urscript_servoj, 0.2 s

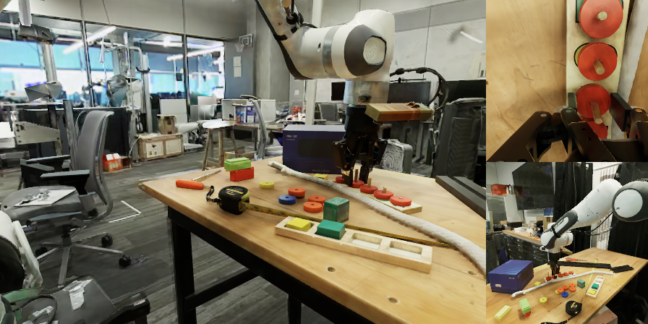R joints 12 35 -10 -92 11 127 -73, 693 53 29, 1 4 -100, -94 33 0, 35. Camera 58 -288 220, 64 74 -21, 75 -66 -1
servoj([0.2171, 0.6121, -0.1829, -1.6098, 0.1853, 2.2208, -1.2794])
rq_move(145)

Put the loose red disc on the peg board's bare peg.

servoj([0.2242, 0.6112, -0.1931, -1.6062, 0.1540, 2.2232, -1.2428])
rq_move(255)
